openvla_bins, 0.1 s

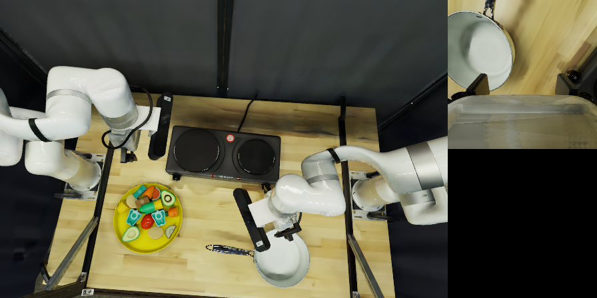R 156 213 884, 2 43 90, -35 -84 41, 89. L -254 -14 814, -10 38 92, 5 -92 38, 89. Camera 1084, 1 -31 -95

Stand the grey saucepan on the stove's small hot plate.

127 141 142 128 127 121 255 128 128 128 128 128 128 255
